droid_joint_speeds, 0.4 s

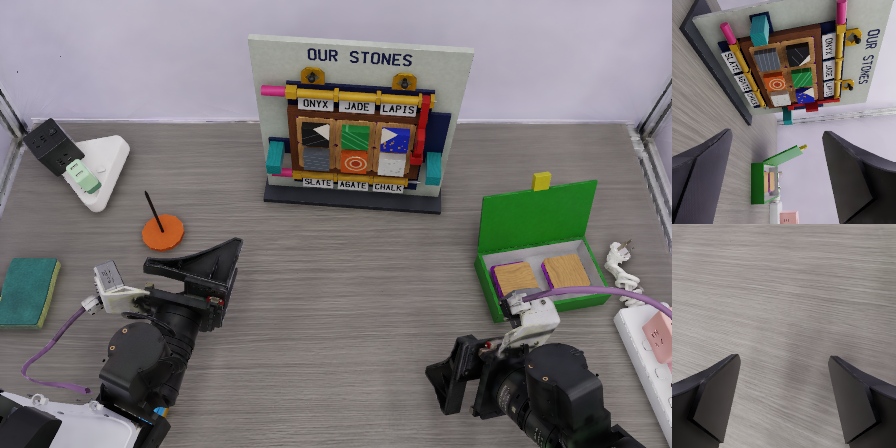R joints 25 55 19 5 -2 21, 260 -162 102, 77 40 -51, 26 -91 -32, 72. L joints -25 97 21 75 -15 -78, 382 138 161, 98 -18 -2, -2 -21 98, 73. Camera -11 2 861, 54 -1 -84, -1 -100 1

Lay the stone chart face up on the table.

[0.08, 0.21, 0.07, 0.16, 0.18, -0.31, 0.17, 0.00, 0.48, 0.38, 0.03, -0.11, -0.14, 0.17]
